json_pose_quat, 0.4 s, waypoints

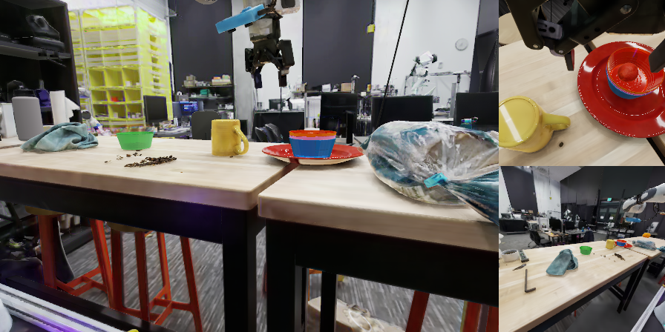R 555 -310 181, 12 -7 -99, -48 -87 0, 89. Camera -183 -552 144, 91 37 -21, 38 -93 -1
{"arm": {"position": [0.555, -0.310, 0.181], "rotation": [0.017, 0.966, -0.250, 0.067], "gripper": 0.089}}

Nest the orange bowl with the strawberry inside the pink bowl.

{"done": true}
